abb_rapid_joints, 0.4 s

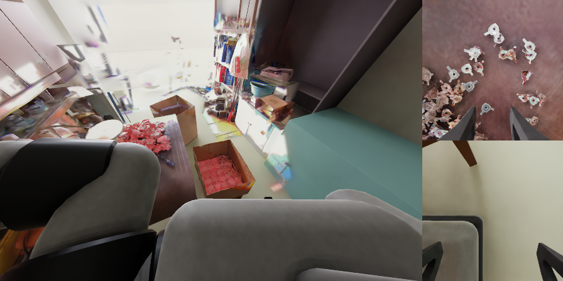R joints 43 26 5 -101 11 31 -5, 240 -274 -283, 38 1 -93, 0 -100 -1, 89. L joints -7 112 -41 -118 52 16 -23, 306 441 22, 17 -15 -97, -60 -80 2, 32. Torso joints 474. Base. Camera 65 62 563, 69 0 -72, 1 -100 1
T_ROB_R: MoveAbsJ [42.8,26.2,5.3,-100.8,10.6,31.0,-4.8], vmax, fine, tool0;
T_ROB_R: g_MoveTo 89.2;
T_ROB_L: MoveAbsJ [-7.4,112.2,-41.2,-118.2,51.6,16.0,-23.1], vmax, fine, tool0;
T_ROB_L: g_MoveTo 32.1;
Set_torso [474.1];
Set_base [0.0,0.0,0.0];

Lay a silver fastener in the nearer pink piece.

T_ROB_R: g_MoveTo 89.0;
T_ROB_L: MoveAbsJ [-7.3,112.2,-41.0,-118.2,51.2,16.0,-22.9], vmax, fine, tool0;
T_ROB_L: g_MoveTo 31.6;
